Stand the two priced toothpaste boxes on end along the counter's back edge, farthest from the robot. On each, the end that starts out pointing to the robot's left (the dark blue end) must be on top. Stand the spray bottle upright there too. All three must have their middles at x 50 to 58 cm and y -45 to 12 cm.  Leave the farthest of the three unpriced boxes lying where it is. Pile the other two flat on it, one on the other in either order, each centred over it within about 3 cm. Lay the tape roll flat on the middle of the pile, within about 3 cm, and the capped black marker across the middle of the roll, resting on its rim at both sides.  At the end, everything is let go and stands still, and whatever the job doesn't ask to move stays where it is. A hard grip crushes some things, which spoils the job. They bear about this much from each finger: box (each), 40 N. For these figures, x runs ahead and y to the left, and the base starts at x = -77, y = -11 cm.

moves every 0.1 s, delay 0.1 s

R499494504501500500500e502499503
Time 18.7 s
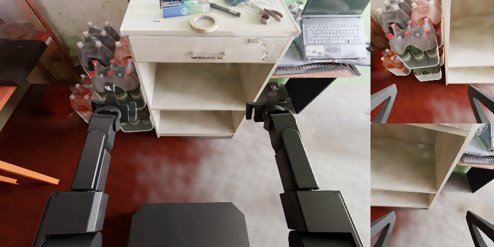C559 R576627353511553584598482498099e581604236 L437628353491554584599515502099e432605235

R498478513504499501500e508496511 L501499501
R492454528510496502500e516492524 L501499502
R489424543516493501500e526485538
R486397548520491501500e534477549
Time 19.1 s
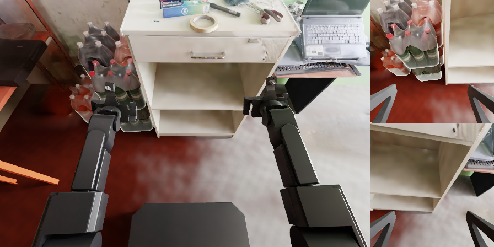C559 R572620358506549587599486501099e584602241 L437628353491554584599515502099e432605235

R478383544522489502500e538469554
R470376535522487502500e541459556
R465374523520484501500e544449556
R463376509518482499500e546438553
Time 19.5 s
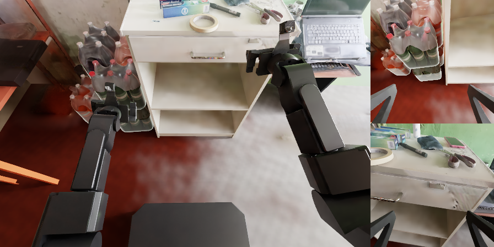C559 R562578374489524596599491513099e598589261 L437628353491554584599515502099e432605235

R464385495515482498500e547429546
R467401482511483496500e546422536
R472418472507484494500e544417525
R481435465502487493500e542415512
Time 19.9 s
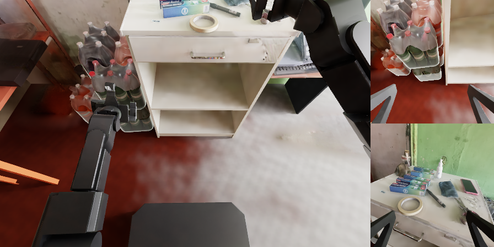C559 R548537373466509594593488535099e615562278 L437628353491554584599515502099e432605235

R492452461498490492500e539416499
R502468458494493492500e535421486
R513482458491498492500e532427475
R521492457489501493500e528436467
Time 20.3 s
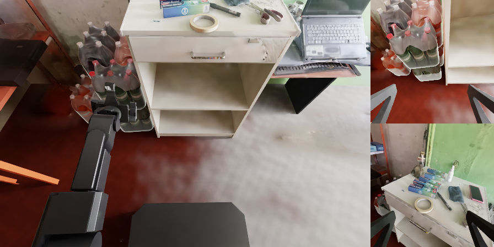C559 R546521359456519588587485547099e630531278 L437628353491554584599515502099e432605235

R526499457487503495500e524446460
R531505458487505497500e521456456
R531509460487507499500e517466456
R529511461487507500500e513475458
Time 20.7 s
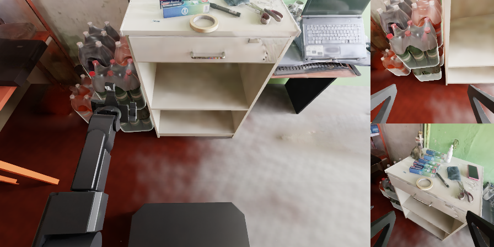C559 R557523344463539584589491544099e639511264 L437628353491554584599515502099e432605235

R522510464489506501500e510483463
R519509470492506501500e508489469
R512508477494504501500e505494477
R507505485496502501500e503497485
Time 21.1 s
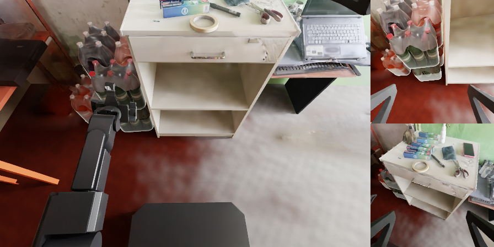C559 R566527333469550581593498536099e643504251 L437628353491554584599515502099e432605235

R503501492e502498492
R502499496
R501499496
R501498496
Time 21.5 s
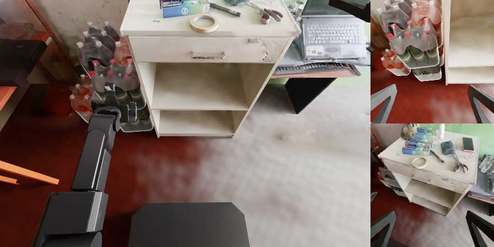C559 R568529331470552580594500535099e643503249 L437628353491554584599515502099e432605235

R501498496
R501498498
hold
hold
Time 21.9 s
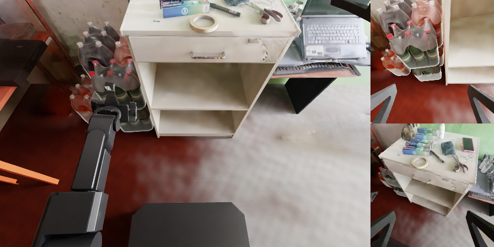C559 R568528330470552580594500535099e643503249 L437628353491554584599515502099e431605236

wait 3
B504503499
B508506499
B512508499
B516511499
B517512499
B518513499
B518513499
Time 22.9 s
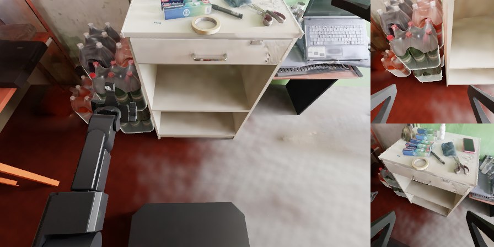C560 R568528328469552580593500536099e644503246 L437629350490554584599515502099e433605232

B518513499
B518512498
B518512498
B517512498
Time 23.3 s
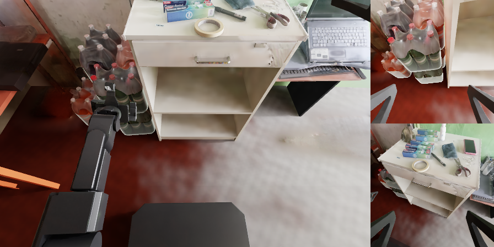C559 R567532329469552580593500536099e644507248 L436632351490554584599515503099e432608233

B517513499
B517513499
B518513499
B518513499
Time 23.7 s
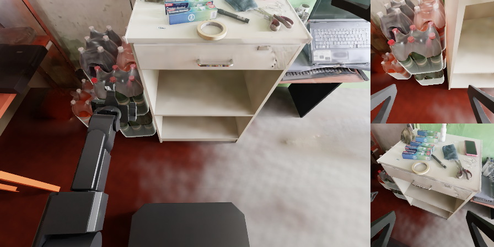C559 R569529329469552580593500536099e646504248 L438629351490554584599515503099e434605233

B518512498
B518512498
B518512498
B517513499
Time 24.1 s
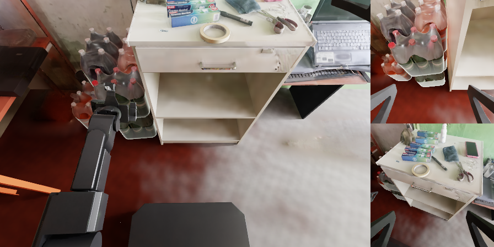C560 R569532323469552580593500536099e646507242 L438632345490554584599515503099e434608227

B517513499
B517513499
B518513499
B518513498
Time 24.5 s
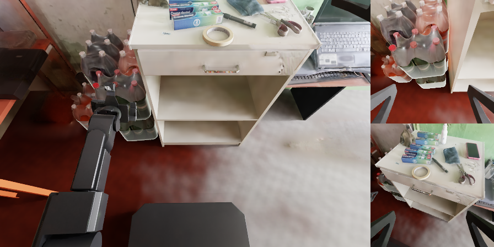C560 R564530331469552580593500536099e640505250 L433630353490554584599515502099e429607236

B518513498
B518513498
B518512499
B517512499
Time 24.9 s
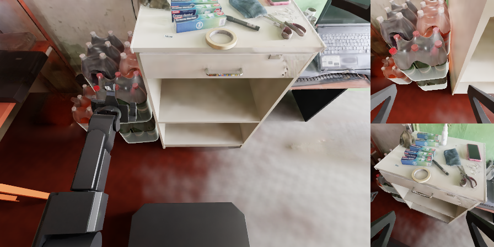C559 R566533327470552580594500535099e642508245 L435633350491554584599515502099e430609232

B517512499
B517513499
B517513498
B518513498
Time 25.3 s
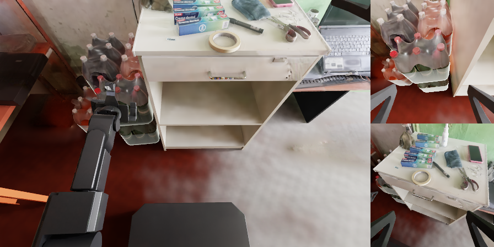C560 R569531328469552580593500536099e645505247 L438631351490553584599515502099e433607233

B518513498
B518512499
B518512499
B518511499
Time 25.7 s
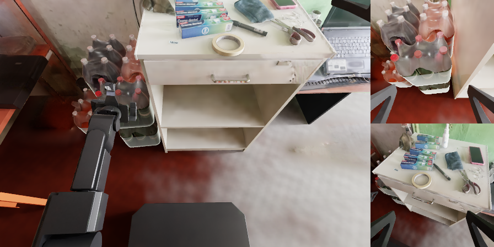C559 R571526325470552580594500535099e647501243 L440626349491553584599515501099e435602231

B519511499
B519510500
B519509500
B520509500
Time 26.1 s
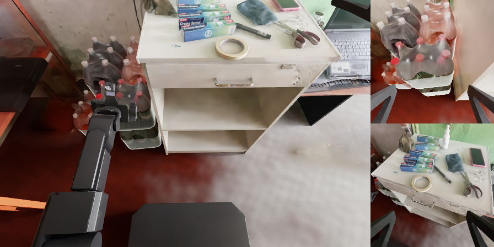C559 R570530329469552580593500536099e646505247 L438630351490553584599515502099e434606233

B520509500
B520509500
B520509500
B520509500
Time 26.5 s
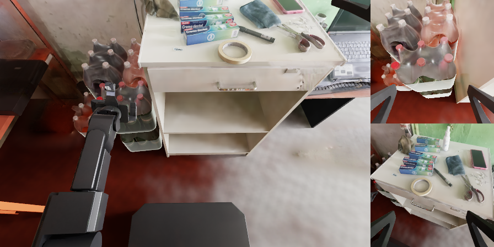C560 R568530327469552579593500537099e645505247 L436630349489553584599515503099e433607231

B519508500
B519508500
B519508500
B520509500
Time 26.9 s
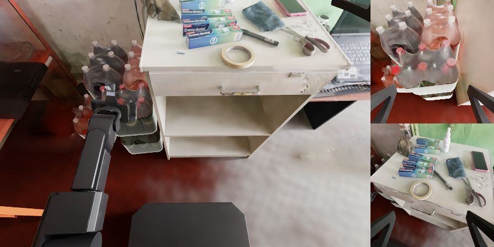C560 R567529328469552580593500536099e643504247 L436629351490553584599515503099e432605233

B520509500
B520509500
B520509500
B520509500
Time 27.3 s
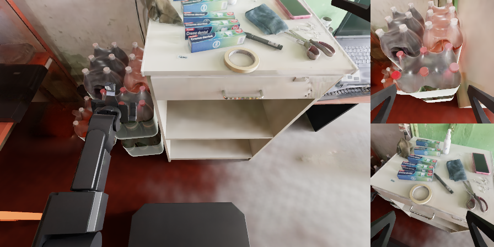C560 R568529327469552580593500536099e644504246 L436629350490553584599515502099e432606232

B520508500
B520508500
B519508500
B519509500
